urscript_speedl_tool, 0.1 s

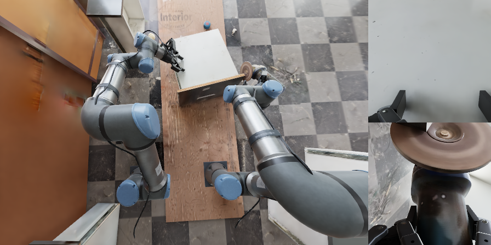R 494 671 364, 45 33 83, -22 -86 46, 58. L 15 755 486, 77 64 -1, 10 -13 -99, 87. Camera 975, 2 99 12, 100 -2 0

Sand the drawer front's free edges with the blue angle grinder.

speedl(in_tool([0.015, -0.041, 0.012, 0.03, 0.02, 0.02]), a=5) # right
rq_move(208) # right
speedl(in_tool([0.000, 0.000, 0.000, 0.00, 0.00, 0.00]), a=5) # left
rq_move(1) # left
